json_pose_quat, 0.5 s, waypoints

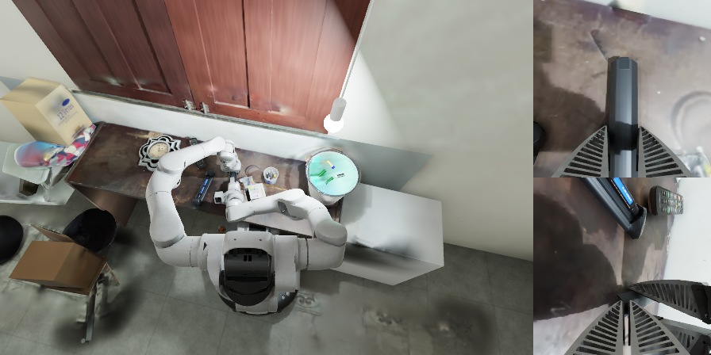R 541 144 36, 81 15 -56, 55 10 83, 5. L 596 146 20, 21 1 -98, 3 -100 0, 35. Camera -200 -41 1403, 49 0 -87, 2 -100 1
{"right": {"position": [0.541, 0.144, 0.036], "rotation": [0.299, 0.567, 0.677, 0.361], "gripper": 0.005}, "left": {"position": [0.596, 0.146, 0.020], "rotation": [0.003, -0.994, -0.016, -0.108], "gripper": 0.035}}

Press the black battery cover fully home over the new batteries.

{"right": {"position": [0.543, 0.144, 0.038], "gripper": 0.020}, "left": {"position": [0.596, 0.145, 0.020], "gripper": 0.032}}
